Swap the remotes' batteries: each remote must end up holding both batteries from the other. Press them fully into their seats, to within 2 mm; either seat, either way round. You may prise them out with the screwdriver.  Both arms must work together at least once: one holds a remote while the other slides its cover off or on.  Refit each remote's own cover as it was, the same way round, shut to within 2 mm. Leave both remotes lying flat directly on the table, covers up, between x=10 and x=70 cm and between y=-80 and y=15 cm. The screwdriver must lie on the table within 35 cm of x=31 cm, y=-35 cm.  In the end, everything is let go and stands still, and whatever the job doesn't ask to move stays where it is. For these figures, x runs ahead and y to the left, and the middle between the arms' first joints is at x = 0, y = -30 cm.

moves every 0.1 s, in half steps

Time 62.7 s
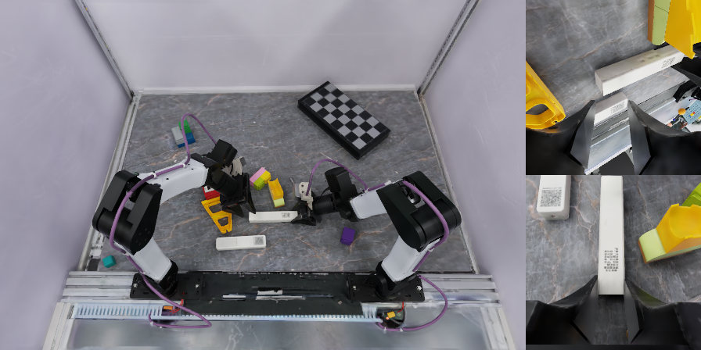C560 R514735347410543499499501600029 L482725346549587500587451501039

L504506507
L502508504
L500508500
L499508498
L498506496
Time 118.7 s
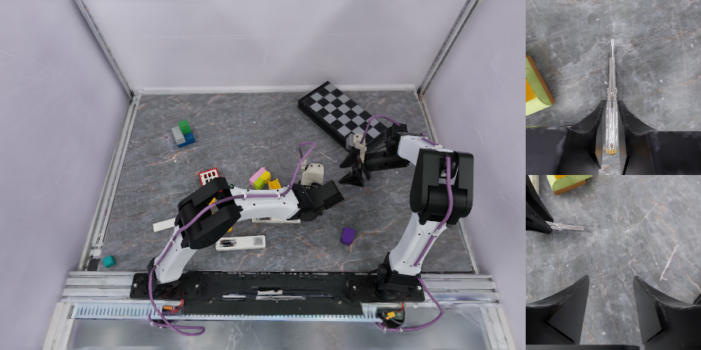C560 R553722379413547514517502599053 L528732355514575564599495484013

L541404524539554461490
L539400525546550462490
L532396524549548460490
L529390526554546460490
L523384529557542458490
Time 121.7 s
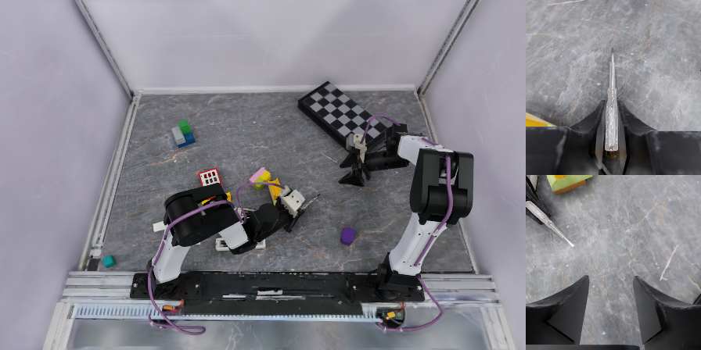C560 R553722379413547514517502599053 L523733354575527561563502422013

L504474507505498493490
L506474504504500494490
L510476502504502494490
L509458500504502494490
L506444499
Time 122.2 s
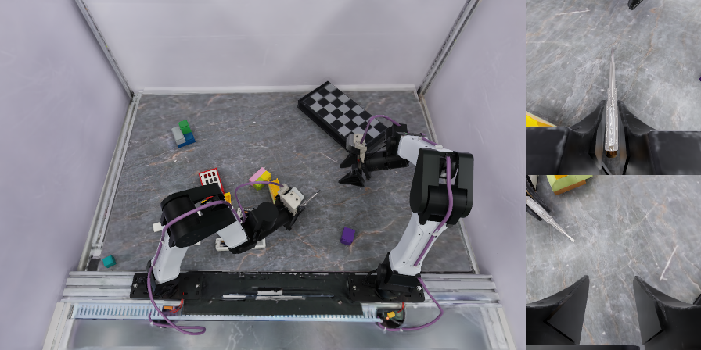C560 R553722379413547514517502599053 L524730355574524562564502423013

L504434498
L501434497
L500470496495502507490
L500504496493502513490
L506512508479500521490
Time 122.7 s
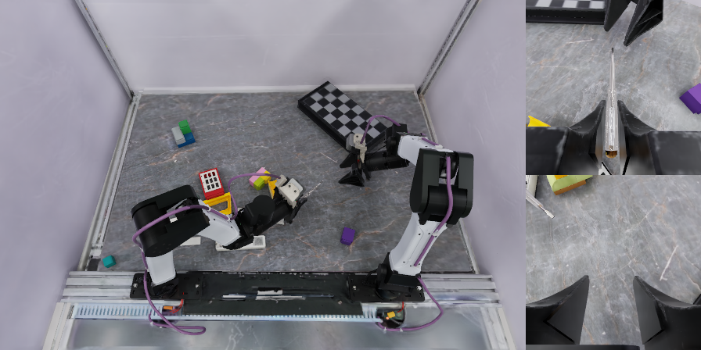C560 R553722379413547514517502599053 L524716355575520563564501423013

L511496521467498528490
L516468532456496529490
L513454531451496527490
L500480513443498533490
L485516496436498541490
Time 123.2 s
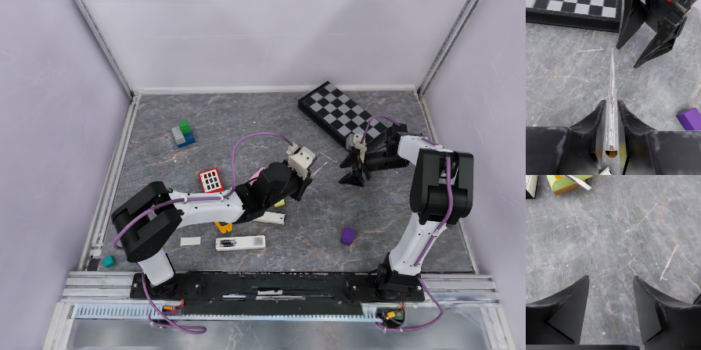C560 R553722379413547514517502599053 L527702365569536563569495428013

L472534485430498544490
L466528481429496542490
L462528478430494539490
L458534474429490537490
L452546466428490538490
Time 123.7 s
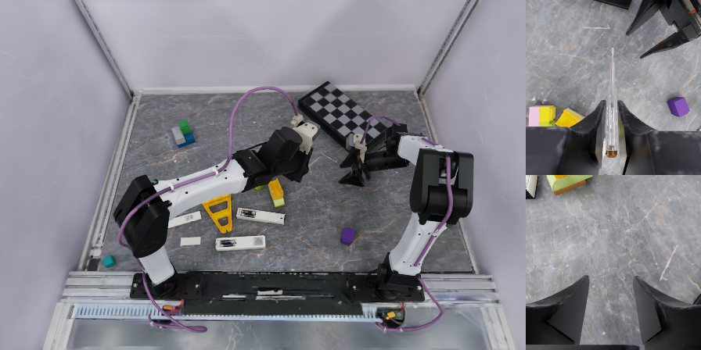C560 R553722379413547514517502599053 L523694368558562553575486435013

L447548461426488539490
R478492482501496502500 L448544459430488535490
R456482461501494502500 L452538457436488529490
R439476445499492503500 L454538452442488527490
R429478439499492503500 L456534453445488523490
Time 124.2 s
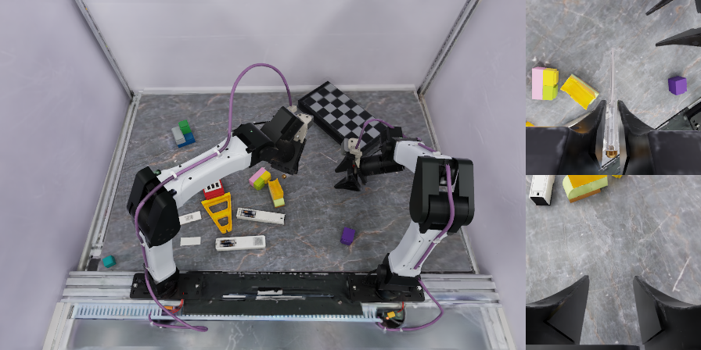C560 R547720372412547511513502599053 L515694366544582537582480446013

R429488444499492503500 L460530455446488522490
R432500444497494504500 L461528457448486521490
R432504444496494504500 L461526457448486521490
R431504447497496504500 L460526455448484521490
R433502451499496503500 L459526453448484521490
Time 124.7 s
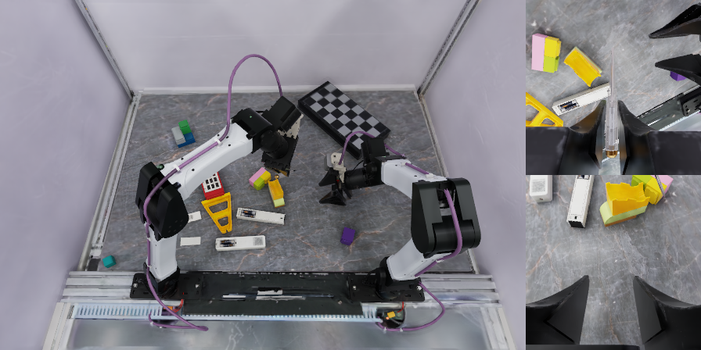C560 R533719358411545504505502600053 L509694364534591524588478458013

R432506453499498503500 L458526452447482520490
R438508461501498502500 L459526449449484519490
R446514469 L463524449451484518490
R457512481500502500500 L472522453456488515490
R467518492 L476520456460488513490
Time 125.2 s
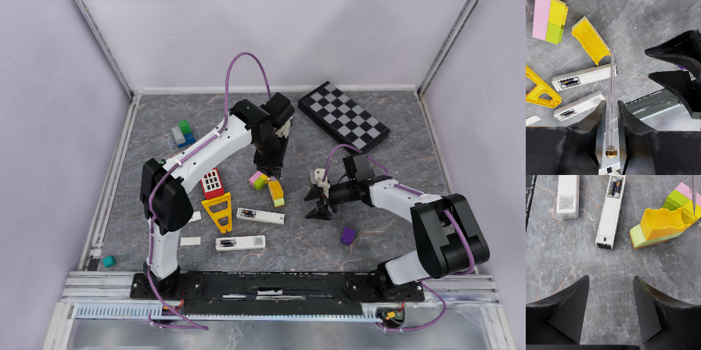C560 R523721348410544498500503600053 L502694360526596510593478469013

R476522501 L479520459462488514490
R480526501 L480520461464488513490
R485526501502504499500 L485518465466490512490
R486524503 L486518467468492512490
R488524504 L488518468470492511490
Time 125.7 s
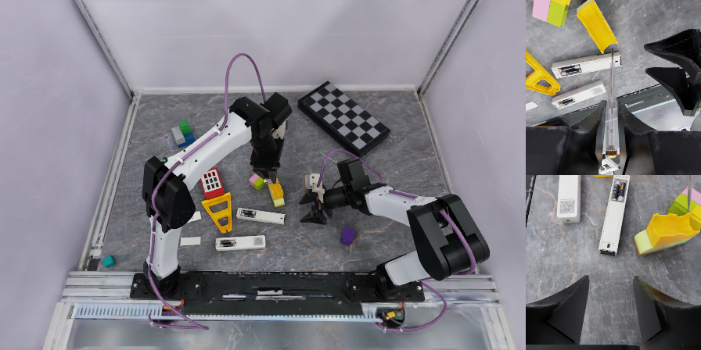C560 R519723346410543500500502600053 L499695358522598503595480475013

R489528501 L488516468471492510490
R488530499499502498500 L488516468470492508490
R491530500 L489516470470492508490
R493524504 L492516470473494509490
R496518506 L495516471475494508490
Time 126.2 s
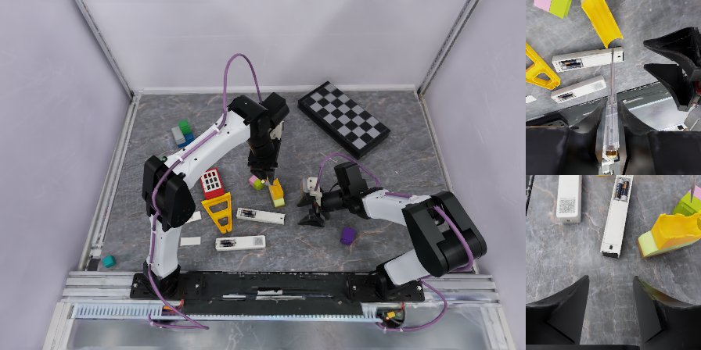C560 R518725345410543499500501600053 L498695357520598500596480479013

R496516506 L498516474477496507490
R497516504 L501514475479496506490
R499516503 L499514476479496506490
R501516502 L497514477480498505490
R501510502 L496508479487498504490
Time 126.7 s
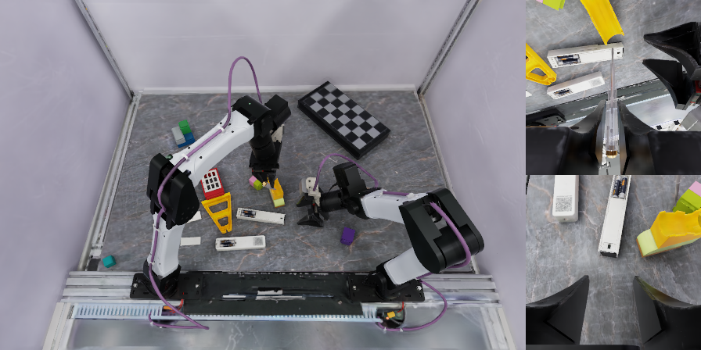C560 R518727346410544500501502600053 L498697355518598493596481482013

R501504502 L496500487492500502490
L496496493
L499496498
hold
L502498504
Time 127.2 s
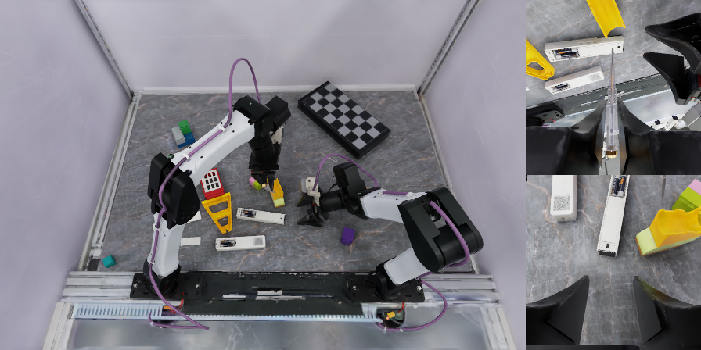C560 R518727346410544500501502600053 L498696354518598490597481483013

hold
L487504493494494505490
L477508485485488510490
L470510479479484512490
L473512482480486510490
L476514479480488510490
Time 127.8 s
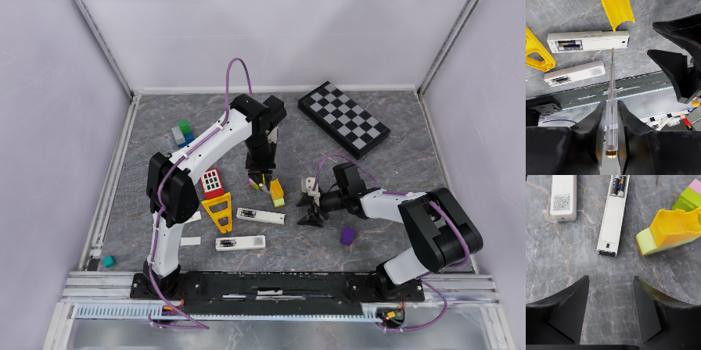C560 R518727346410544500501502600053 L495696353516598486598482489013

L478518478480490510490
L478520473479490512490
L473522473478490513490
L473522473478490513490
L473522473478490513490
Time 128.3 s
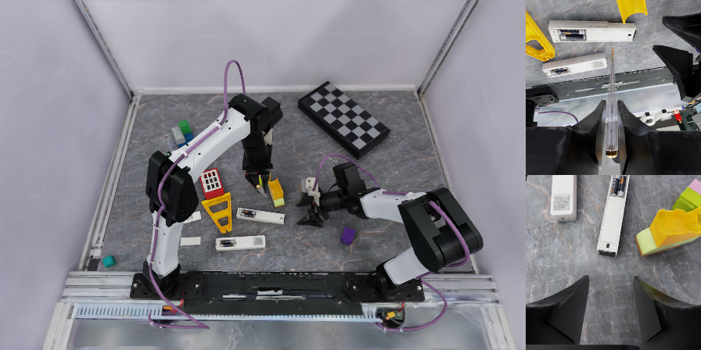C560 R518727346410544500501502600053 L493696351514597480599485495013

L477522476481492512490
L483518479485494510490
L487518482487496509490
L487514484487498506490
L488516486490498507490
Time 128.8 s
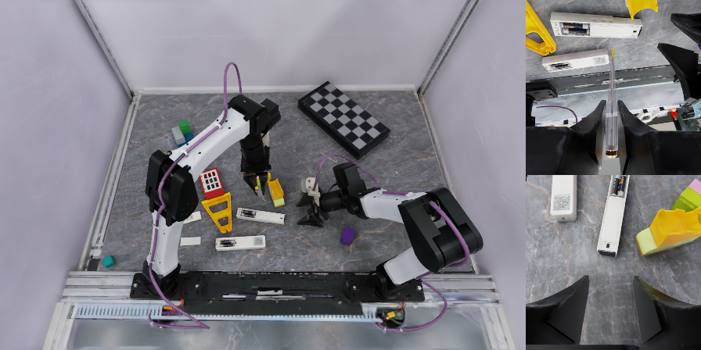C560 R518727346410544500501502600053 L492697350513596477599486498013

L488514486490498507490
L489512487492498506490
L494508492495500503490
L497504495
hold
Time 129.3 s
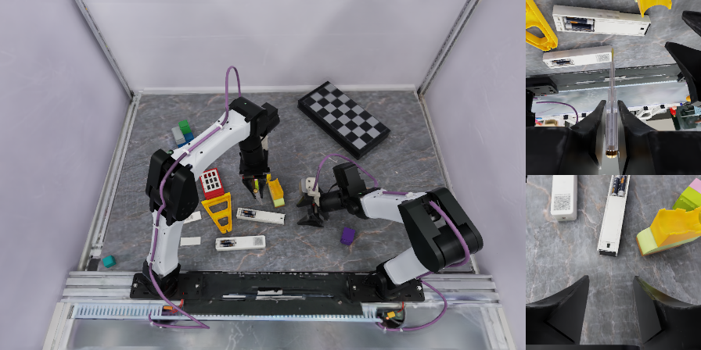C560 R518727346410544500501502600053 L490699348510596473599489500013

hold
hold
hold
R476500496500510500490
R455502491500522500490
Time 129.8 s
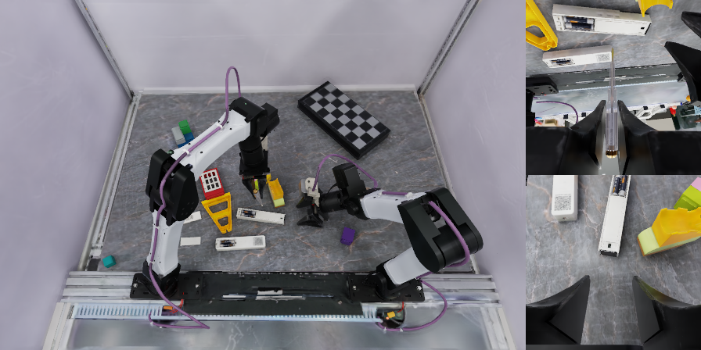C560 R517728344411545500502504600048 L490699348510596472599489500013

R439504495500528500492
R436496514506532504500
R451482540512532505500
R461490546510526506500
R471502541507520505500
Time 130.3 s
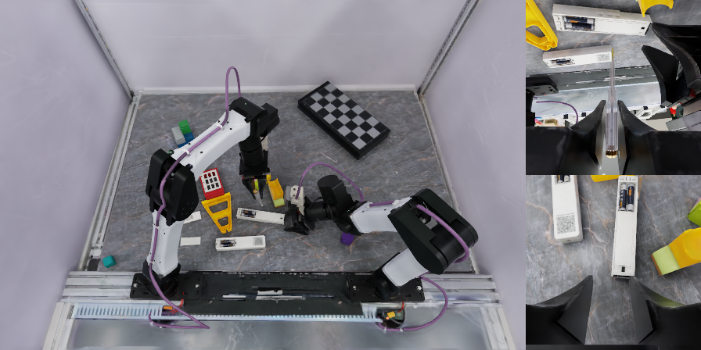C560 R508730341412546507510504599044 L490699348510596472599489500013

R472510534506514504500
R476504528506510504500
R478498527509508504500
R480496528510508506500
R480500528510506506500
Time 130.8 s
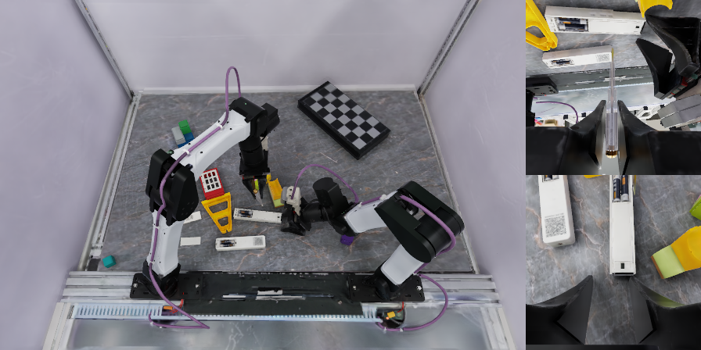C560 R506734342412547510514506599044 L490699348510596473599489500013

R481502525510506506500
R483498524509506504500
R486496521508506503500
R489496519505506502500
R491496518505506502500
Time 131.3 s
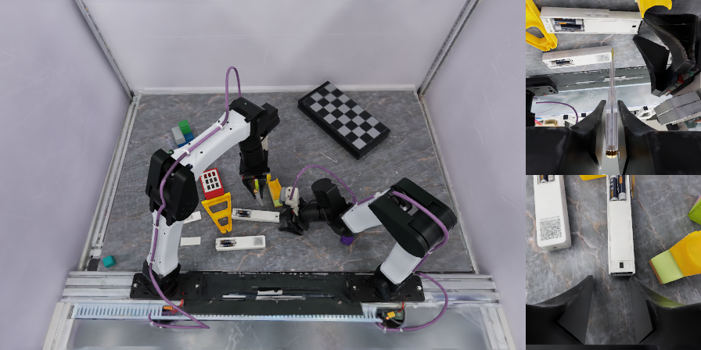C560 R505735343412546511514504599044 L491699348511596473599489500013

R493496517505504502500
R493496517505504502500
R492496515505504502500
R494496514
R495496512
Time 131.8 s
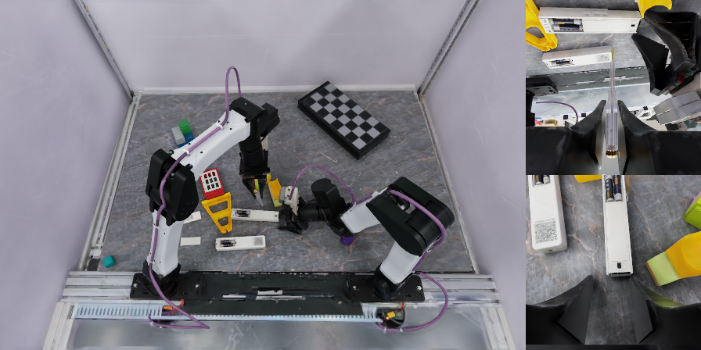C560 R504735344412545513516503599044 L491699348511596473599489500013

R497496508503502501475
R498496505501500502475
R498496501501500502481
R498496501
R498496501
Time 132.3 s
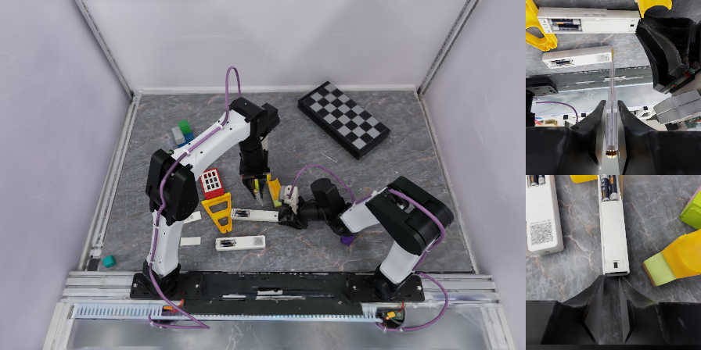C560 R504735345412545514517502599019 L491699348511596473599489500013

R498496501
R498496501
R498498501
R498500501
hold
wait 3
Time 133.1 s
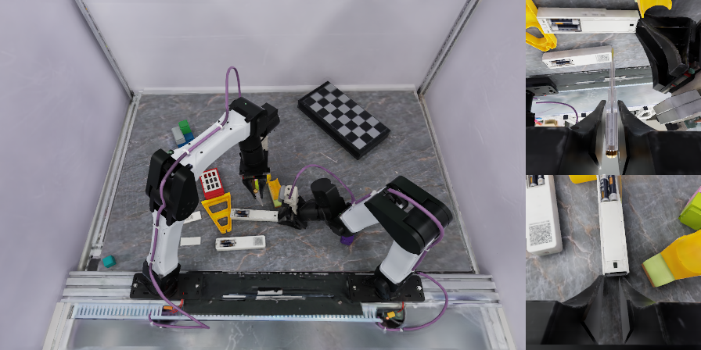C560 R504735346412545514517502599019 L491699348511596473599489500013

R503498501500496500525 L479504502494500501490
R506496504500492500525 L456510502487502502490
R509496504500488500518 L443512502483502502490
R513498504499488498500 L440510501482502500490
R514502502498488496500 L449506496484504499490
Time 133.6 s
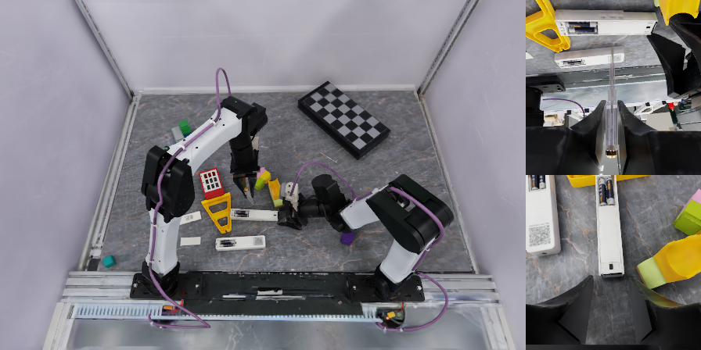C560 R504734347411543512514501599043 L483701350511594467599489501013

R513506494498490496500 L469502491488504499490
R509506491498492496500 L474500488488504499490
R509506491496494497500 L477498489489504501490
R507506492 L475498490489502501490
R508504494 L472498494489502501490
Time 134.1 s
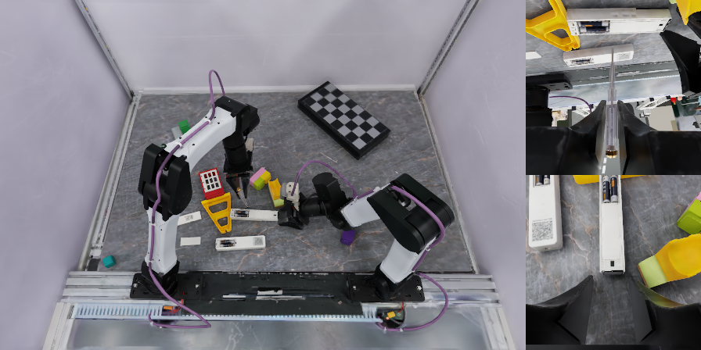C560 R505734347410544508510502599043 L479702350511592463599488500013

R507504496 L473500491487502502490
R504502498 L475500490487502502490
L477500489487502502490
L483500488490500503490
R498496501 L488500490490500503490
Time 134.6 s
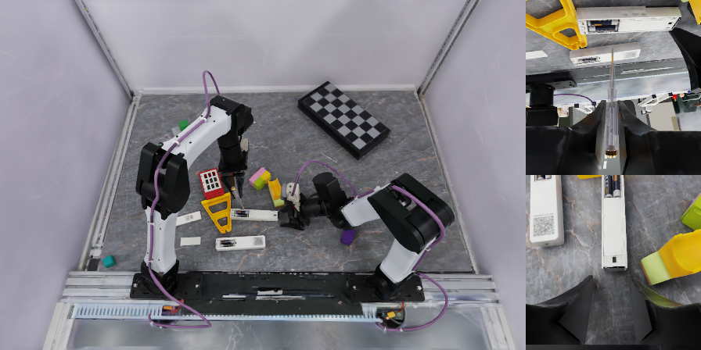C560 R506735346411545507510503599043 L475702350511591461599488499013

R498496501 L493498490492500502490
R498496501 L493498490492500502490
R498496501 L494498492493500504490
R498496501 L494498492493500504490
L494498492493500504490
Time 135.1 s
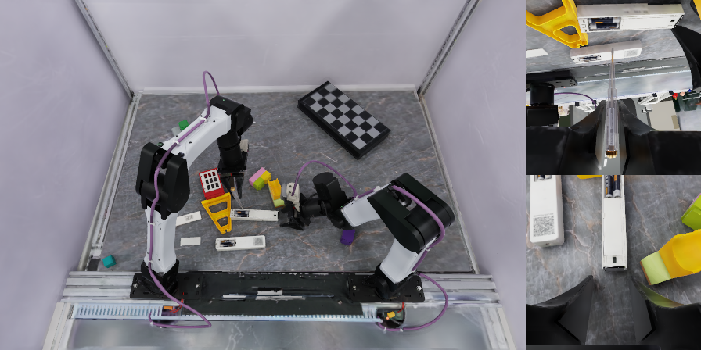C560 R506735346411545507510503599043 L475702350511591460599488499013

L496500493495500503490
L497500495
L497500495
L497500495
L497500495
L497500495
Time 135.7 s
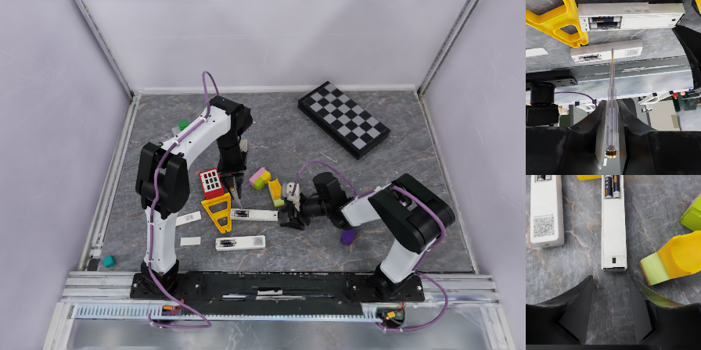C560 R506734346411545507509503600043 L475702349511591459599488499013

L497500495
L497500495
L497500495
L497500495
R499500503 L497500495
R496502506 L497498495
R496502506 L497498495
R498502505 L497496495
R492506502 L497496495
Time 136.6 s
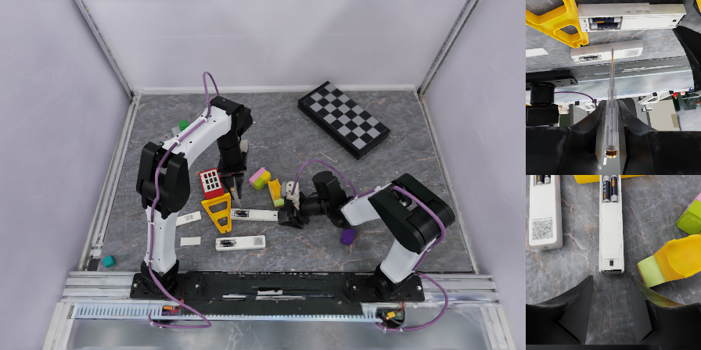C560 R505734347410544508509502600043 L475703349510591459599488499013

R485508501 L497496495
R479508502 L497496495
R474510502 L497496495
R480516501 L497496495
R482520500497504495500 L497496495
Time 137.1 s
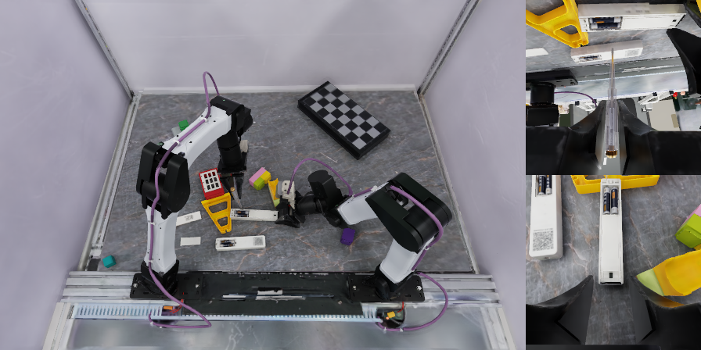C560 R501732347410543507508501600043 L475703349510591459599488499013

R485518501497504495500 L497496495
R483518502498504496500 L497496495
R488518504496504497500 L497496495
R495518503496504497500 L497496495
R498518501496504496500 L497496495
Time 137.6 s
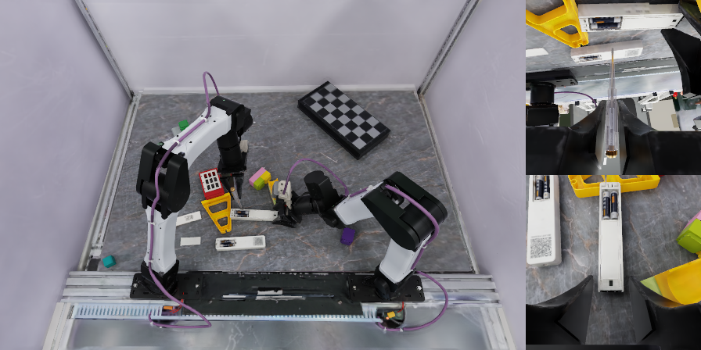C560 R499733348410543508509501600043 L475703349510591459599488499013

R498516501 L497496495
R498516501 L497496495
R500516500 L497496495
R501516497498502496475 L497496495
R501512497499502498475 L497496495
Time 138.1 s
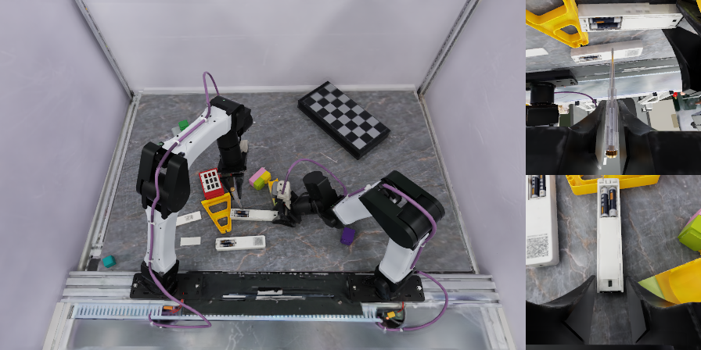C560 R499734348411545508510502599033 L475703349510591459599488499013

R500504500500500500482 L497496495
R502504499500500500490 L497496495
R504504498500500500490 L497496495
R504504498499500498490 L497496495
R503506496 L497496495
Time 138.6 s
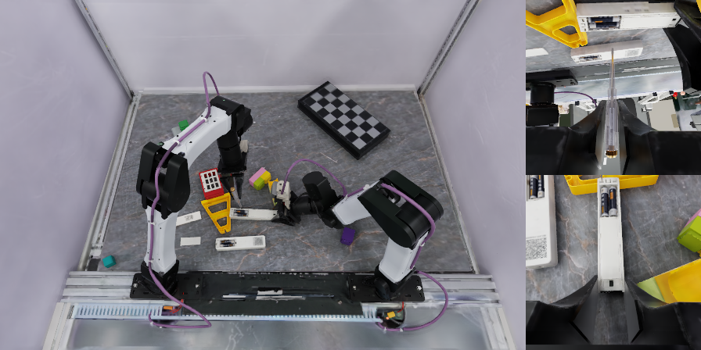C560 R499734348411544509511502599029 L475703349510591459599488499013

R503508496 L497496495
R503508496 L497496495
R503508496 L497496495
R503508496 L497496495
R504508496 L497496495
R504508496 L497496495
R504506496 L497496495
R504506496 L497496495
R504506496 L496498493
R504506496 L496498493
R504506496 L496498493
R504506496 L496498493
R504506496 L496498493
R504506496 L496498493
R521502494497496499490 L496498493
R538500492499494498490 L496498493
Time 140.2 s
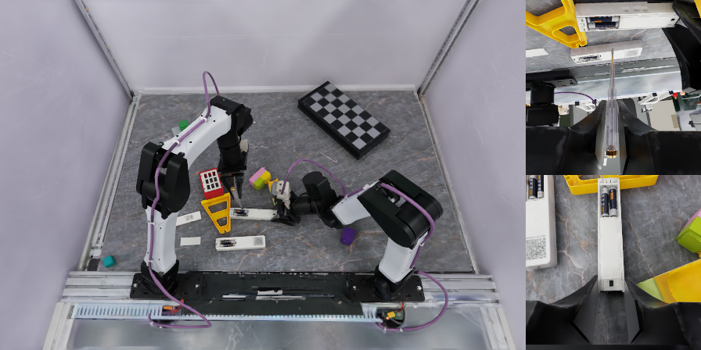C560 R499734348411544508510501599029 L475702350511591459599488499013

R555498490497492499490 L496498493
R565496488496490497490 L496498493
R550496488497492499490 L496498493
R542498486497490499490 L496498493
R534500483498490501490 L496498493
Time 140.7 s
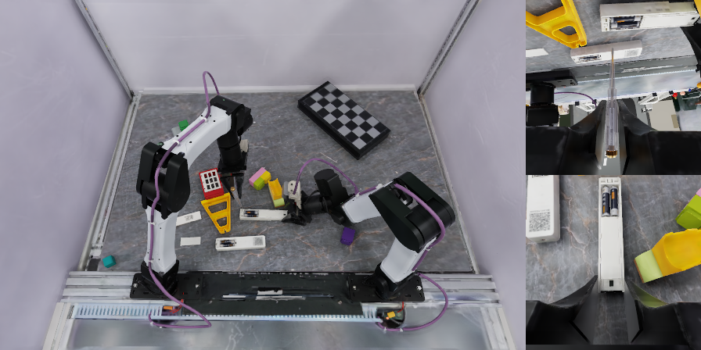C560 R507734348411545505506501600029 L475702350511591459599488499013

R535500485498492501490 L496498493
R529500486498494501490 L496498493
R527502487 L496498493
R526502489497496499490 L496498493
R529504490 L495498494
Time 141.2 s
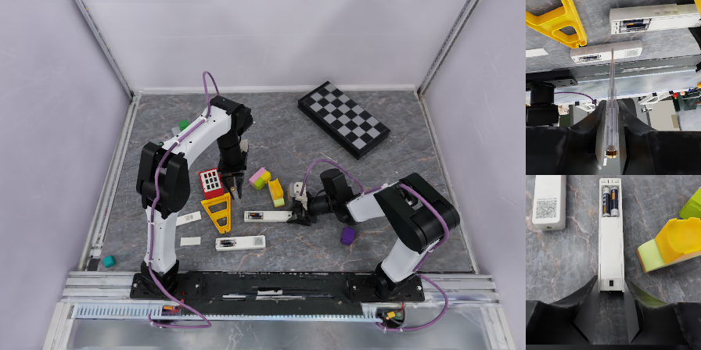C560 R511734347410544502503501600029 L475702350511591459599488499013

R530504489496496500490 L495498494
R530506489 L496498493
R526506489 L496498493
R521506489 L496498493
R517506489 L496498493
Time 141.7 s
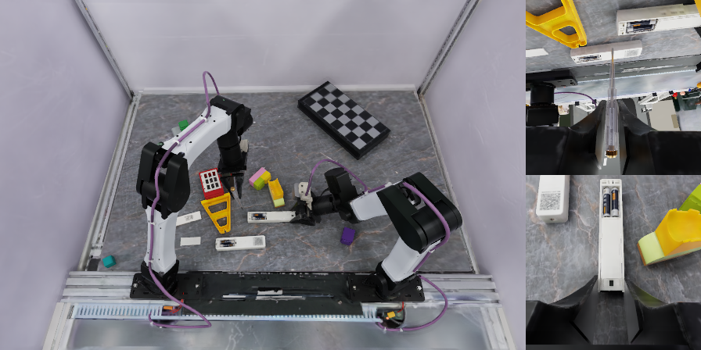C560 R513734347409542501501500600029 L475702350511591459599488499013

R515506490496500496490 L496498493
R515506490496502496490 L497498495
R513504491496502496490 L497496495
R513504494 L497496495
R509504496 L497496495
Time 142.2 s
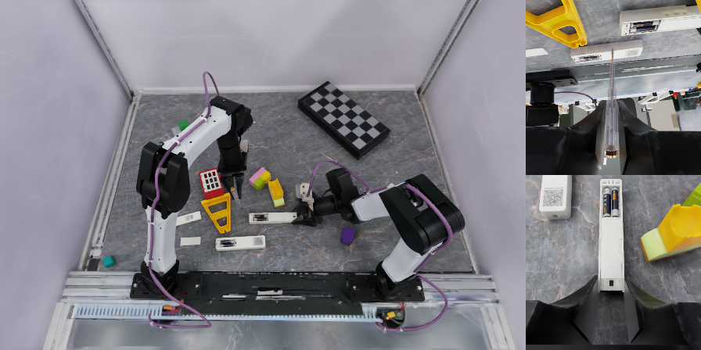C560 R514734346410543500501501600029 L475702350510591459599488499013

R504504498 L497496495
R502504499 L497496495
L497496495
L496496496
L496496496
L497496495
L522502491
L546508488
L545508491
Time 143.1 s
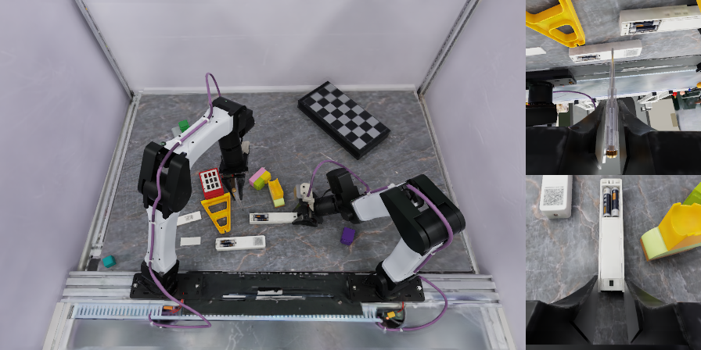C560 R514734346410543500501501600029 L477704348509590457599489499013

L555510493
L553506503505496497490
L551504508507494496490
L550504511509496496490
L543510514509496496490
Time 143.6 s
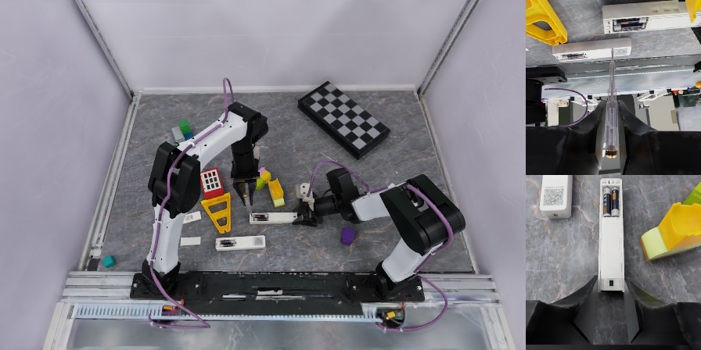C560 R514734346410543500501501600029 L483705346507589455600491499013

L535514516508496494490
L529518519510496493490
L529520522512498492490
L531524522512498492490
L531528522513498491490
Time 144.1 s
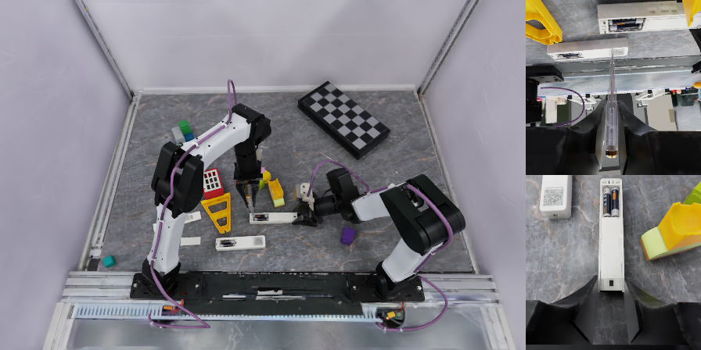C560 R514734346410543500501501600029 L485706345507588453600493500013

L531526522513500491490
L530524525515500490490
L529522526515500490490
L528522529515498490490
L528520529517498489490
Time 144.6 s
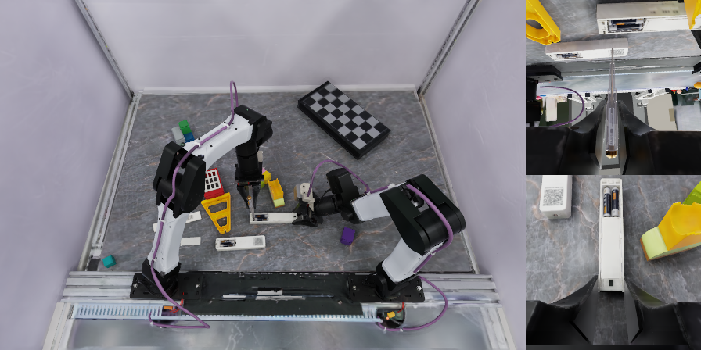C560 R514734346410543500501501600029 L485707344506588452600494500013

L528520529517498489490
L528520529516500487490
L526520530516500487490
L524520530516500487490
L522520531516500487490
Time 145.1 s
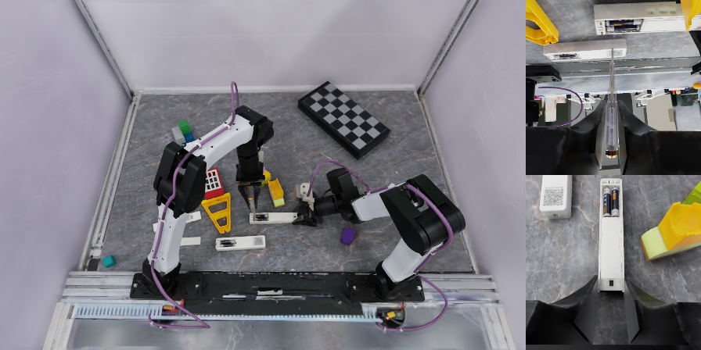C560 R514734346410543500501501600029 L486707344506588453600493501013

L521518530515500490490
L517514525513500491490
L513512518510500493490
L509506513506500495490
L504502507
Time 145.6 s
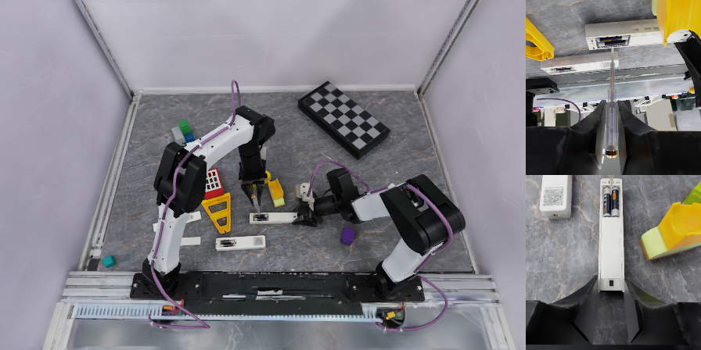C560 R514734346410543500501501600029 L489710347510590458599489500013

hold
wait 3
L497506499
L496514497
L496522497
L496528496498502501490
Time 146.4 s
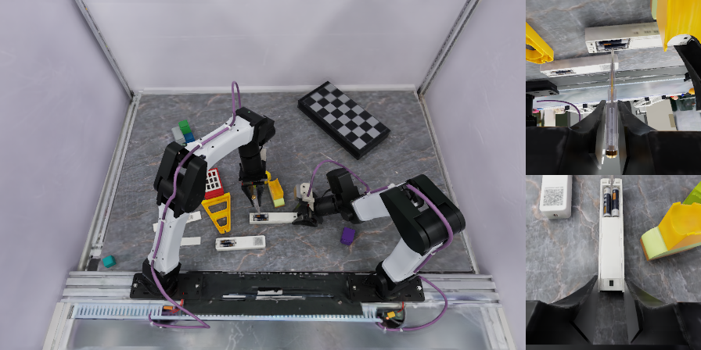C560 R514734346410543500501501600029 L489711347510590458599489500013

L497522499
L498514501
L497516504
L496518504503502501490
L496522506
L496528509505504502490
L495532512506504504490
L494538514506504504490
L493536513506504504490
